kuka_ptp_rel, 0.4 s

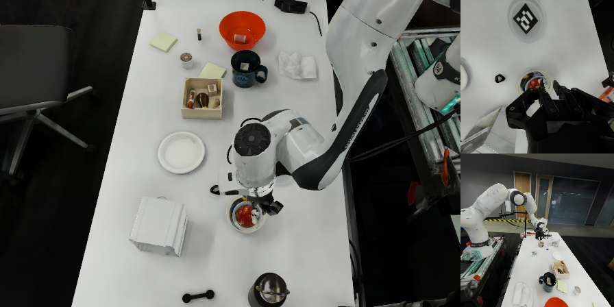R joints 13 48 15 -99 -8 142 -17, 561 302 110, -11 7 -99, -72 68 13, 30. Camera 659 591 1012, -3 -45 -89, -100 6 0

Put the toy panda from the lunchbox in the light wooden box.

PTP_REL {A1 -0.09, A2 -0.19, A3 0.09, A4 -0.30, A5 -0.37, A6 0.18, A7 0.20}
GRIP(29.8)
